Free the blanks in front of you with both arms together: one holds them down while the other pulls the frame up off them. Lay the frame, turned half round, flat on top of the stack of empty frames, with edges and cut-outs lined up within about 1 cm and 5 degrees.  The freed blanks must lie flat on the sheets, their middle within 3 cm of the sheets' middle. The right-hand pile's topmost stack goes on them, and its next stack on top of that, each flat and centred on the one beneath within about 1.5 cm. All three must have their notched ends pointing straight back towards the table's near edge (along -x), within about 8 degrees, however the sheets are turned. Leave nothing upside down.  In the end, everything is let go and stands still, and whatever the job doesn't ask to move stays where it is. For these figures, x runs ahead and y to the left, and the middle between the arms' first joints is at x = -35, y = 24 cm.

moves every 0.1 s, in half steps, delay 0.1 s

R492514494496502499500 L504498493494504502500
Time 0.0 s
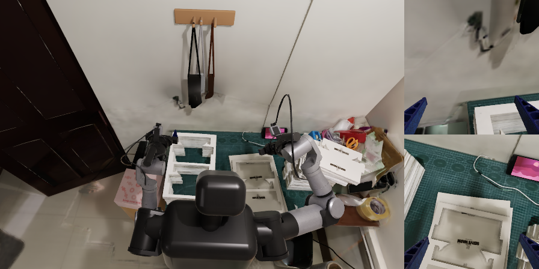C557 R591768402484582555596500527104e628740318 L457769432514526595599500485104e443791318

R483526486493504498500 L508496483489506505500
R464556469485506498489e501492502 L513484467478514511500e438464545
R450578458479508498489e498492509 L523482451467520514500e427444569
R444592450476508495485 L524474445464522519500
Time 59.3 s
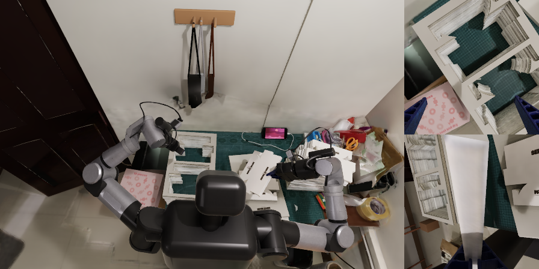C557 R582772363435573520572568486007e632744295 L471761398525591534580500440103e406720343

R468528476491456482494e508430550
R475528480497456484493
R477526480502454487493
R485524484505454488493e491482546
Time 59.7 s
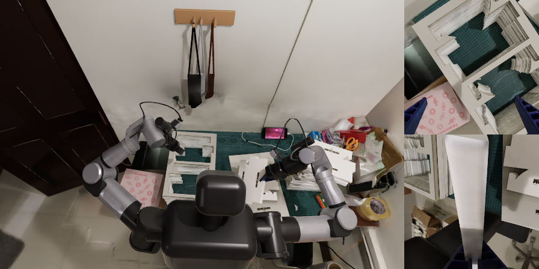C557 R575778357443582494581558512007e633734307 L471761398525591534580500440103e406720343

R488524487507452488493e489480547
R495522489506452486493
R499522490505452488493
R502520493505452488493
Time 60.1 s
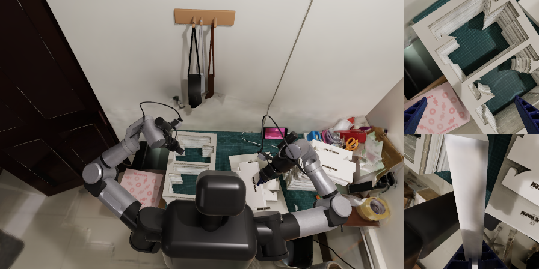C557 R573782355454587480575550543007e630733316 L471761398525591534580500440103e406720343

R505520496507454488493e481488543
R506516500507452488493e483480541
R513516500506452486493
R513516502504454486493
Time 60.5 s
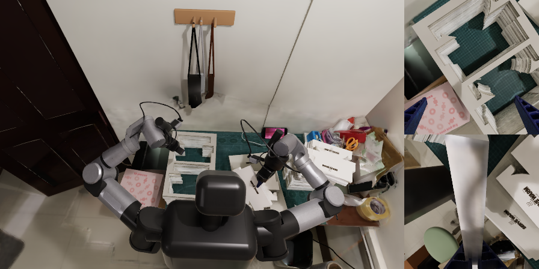C557 R574786354471591471559541569007e626732325 L471761398525591534580500440103e406720343

R514516506504454484493
R520516513502456479493
R528516517498458473493
R534514523498458471493
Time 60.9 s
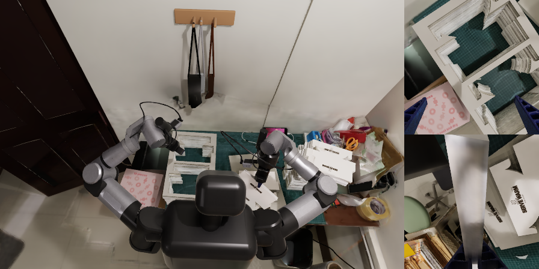C557 R578789356493594466539534586008e620727334 L471761398525591534580500440103e406720343

R538512529500458471493
R538510530500458471493
R541508532500460471493
R538506530501464475493
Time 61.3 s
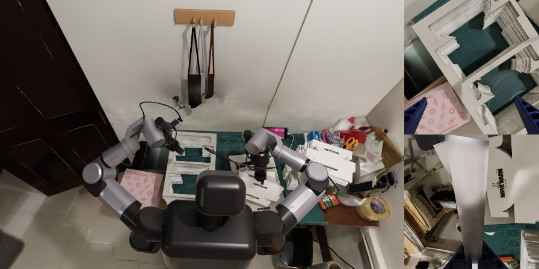C557 R585792362522592468517529594007e613720342 L471761398525591534580500440103e406720343

R534506530500468477493
R523504520499476484493
R516500512500486487493
R510498507500494494493e491480505
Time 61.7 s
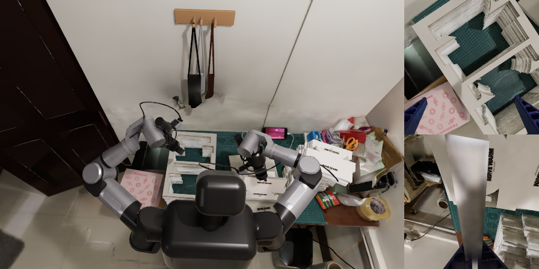C557 R589793366537589473504528596007e608717346 L471761398525591534580500440103e406720343

R507498504e494482502
R507498502
R505498503
R505498503
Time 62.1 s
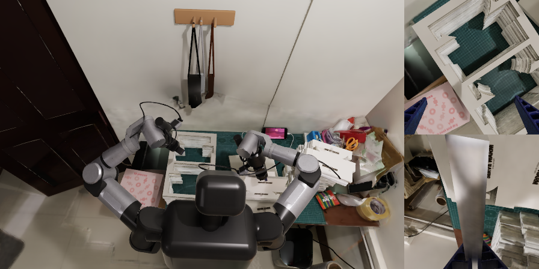C557 R589793366538589473503528596008e607715346 L471761398525591534580500440103e406720343

R505498503
R504498501
hold
hold
R500508500
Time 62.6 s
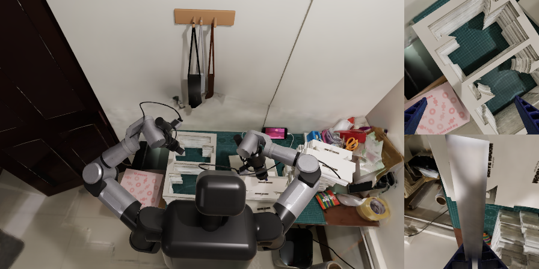C557 R590793366538589473503528596007e607716346 L471761398525591534580500440103e406720343

R500518500
R499526498
R499528498e491488505
R499524498e487480506
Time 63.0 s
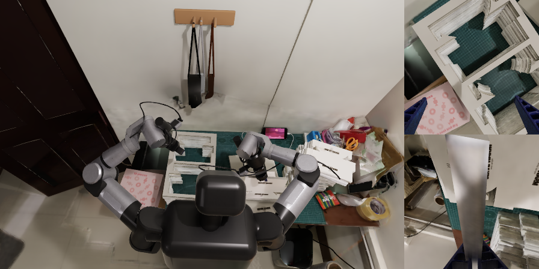C557 R590797366538589473503528596008e606716347 L471761398525591534580500440103e406720343

R501514502
R501514525500500500514
R500518550
R501524560502502499505e462504526
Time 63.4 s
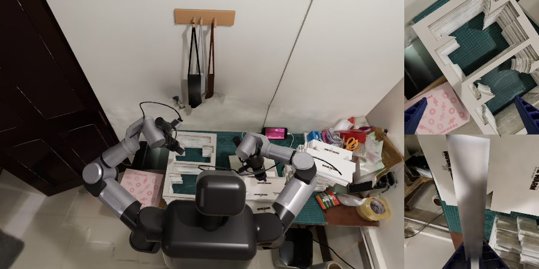C557 R590799370539588474502528596014e603715349 L471761398525591534580500440103e406720343

R500530556e457504525
R502530556
R501534554
R502542549501502502505
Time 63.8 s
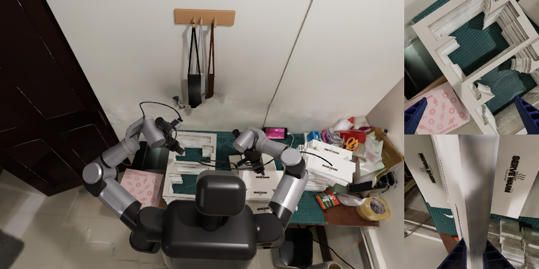C557 R590806383539588473503528596018e594719354 L471761398525591534580500440103e406720343

R502546549501502502505
R502548543500502500505
R502550537
R502550527
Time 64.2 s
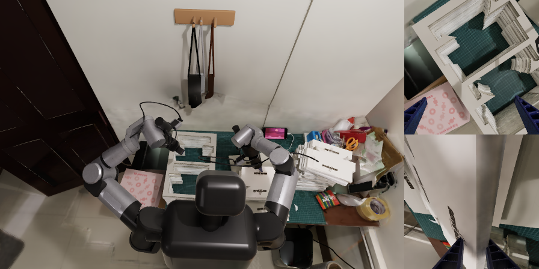C557 R590815392539588473502528596026e586726358 L471761398525591534580500440103e406720343

R503550518
R501546510
R502544506
R501542502500500500504
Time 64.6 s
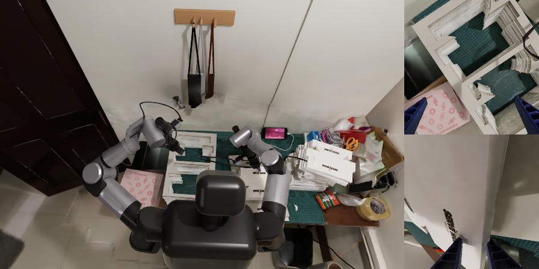C557 R591823395539588473503528596028e580734359 L471761398525591534580500440103e406720343

R501542498
R501542496
R501540496
R501526498
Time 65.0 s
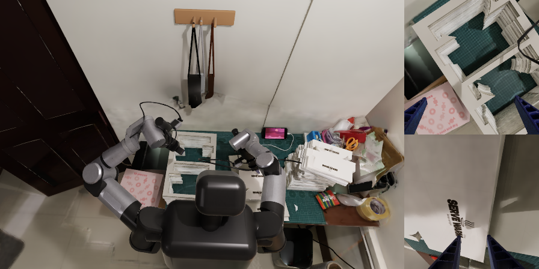C557 R591831395539588473503528596031e578739359 L471761398525591534580500440103e406720343

R499510498
R499504498
R499504498
R500504500
R500504500
hold
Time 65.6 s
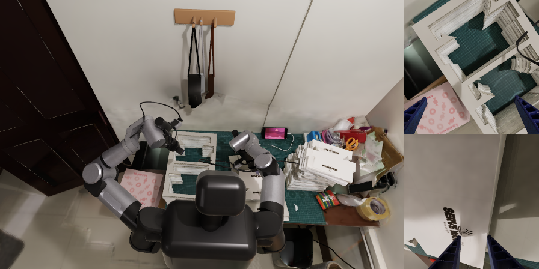C557 R591832395539588473503528596031e577740358 L471761398525591534580500440103e406720343

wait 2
R500498500500500500510
R501494502500500500510
R495482506500500500506
R488472510
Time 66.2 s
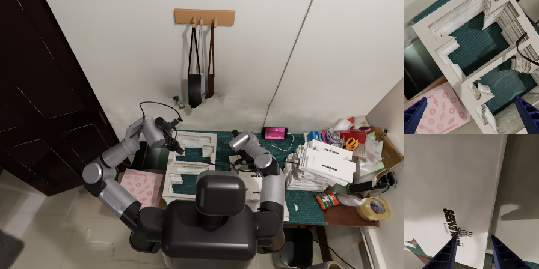C557 R591831395539588473503528596041e577739359 L471761398525591534580500440103e406720343

R481446508501500502508
R476424505501500502507
R484396488502500499532
R491382469502500499529
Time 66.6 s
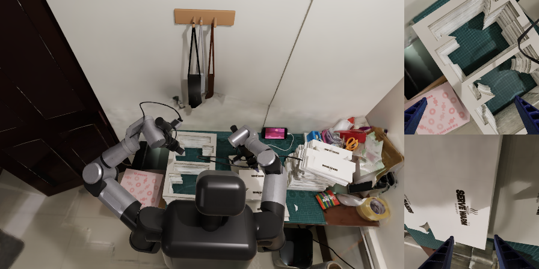C557 R588820395539588473503528596053e579732359 L471761398525591534580500440103e406720343

R498386465500498500537
R495400468501498502523
R496432478501498502519
R497456488500498500509
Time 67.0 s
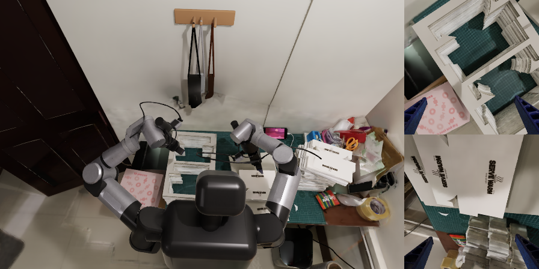C557 R587797388538589474503527596098e589717356 L471761398525591534580500440103e406720343

R498480492500500500505
R499490498
hold
R498496501
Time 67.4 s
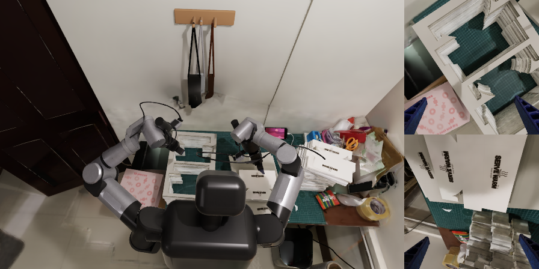C557 R587795387539588473503528596103e591714355 L471761398525591534580500440103e406720343

R499496502
hold
hold
hold
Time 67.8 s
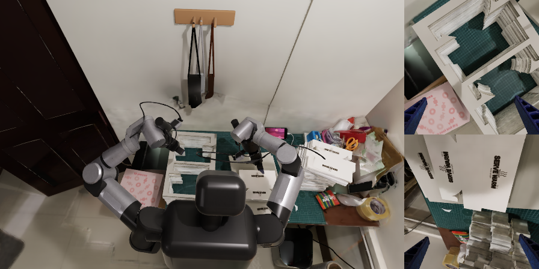C557 R587795387538589474503527596103e591714355 L471761398525591534580500440103e406720343

hold
hold
hold
hold
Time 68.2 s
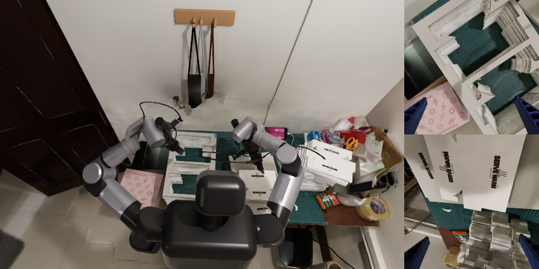C557 R587795387538589474503527596103e591714355 L471761398525591534580500440103e406720343

hold
hold
hold
hold
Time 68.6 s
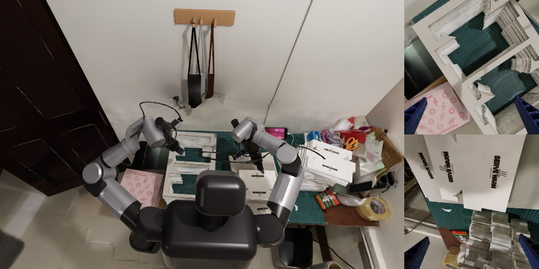C557 R587795387538589474503527596103e591714355 L471761398525591534580500440103e406720343

hold
hold
hold
hold
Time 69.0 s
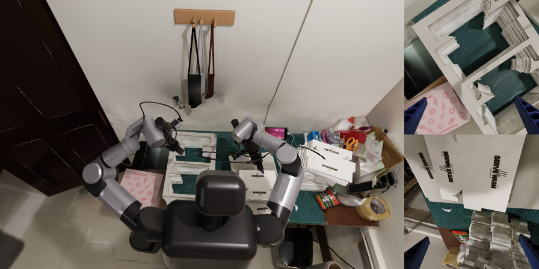C557 R587795387538589474503527596103e591714355 L471761398525591534580500440103e406720343

done
